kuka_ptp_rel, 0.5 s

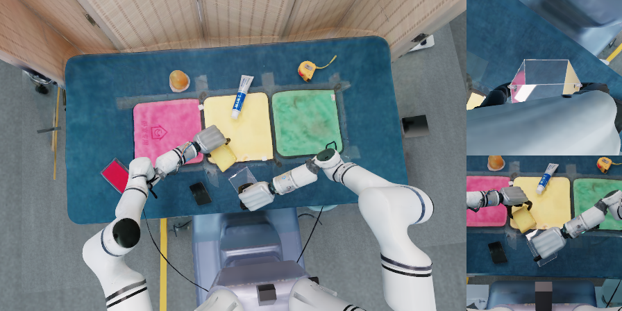R joints 84 -88 -19 -63 -134 66 2, 276 -16 74, 0 0 -100, -51 86 0, 81, tips -13 79 141, -19 146 151, -26 80 94, -40 82 78, -56 83 70. L joints -67 -93 6 -37 124 46 -53, 457 95 47, -36 -22 -91, 51 -86 0, 62, tips 15 86 134, 31 138 147, 28 78 83, 42 83 73, 66 78 80. Camera 330 49 884, 11 -1 -99, -10 -99 0

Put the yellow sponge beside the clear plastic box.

R: PTP_REL {A1 -0.13, A2 -2.39, A3 -0.50, A4 4.14, A5 -1.16, A6 2.17, A7 0.53}
R: GRIP(60.3)
L: PTP_REL {A1 0.59, A2 -0.82, A3 -1.59, A4 -2.78, A5 -1.30, A6 -2.54, A7 3.78}
L: GRIP(42.4)
